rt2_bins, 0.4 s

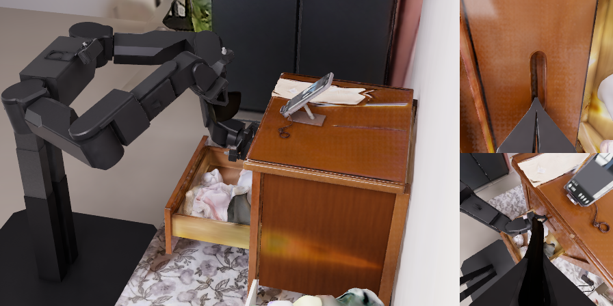R 609 -69 558, 35 49 -80, 82 -58 0, 16. L 736 28 356, 97 -21 -14, -13 3 -99, 0. Base. Camera 1039 -1728 1509, -20 81 -55, 97 24 0

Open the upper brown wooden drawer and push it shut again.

0 128 128 128 128 128 128 255 132 123 126 129 130 126 217 128 128 129
